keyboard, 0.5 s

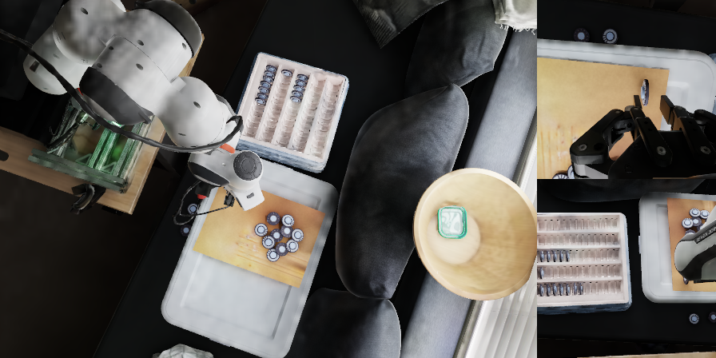R -112 1314 264, -18 98 5, 28 0 96, 32. Camera 1200, 0 98 22, 100 0 0

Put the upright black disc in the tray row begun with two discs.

> f2
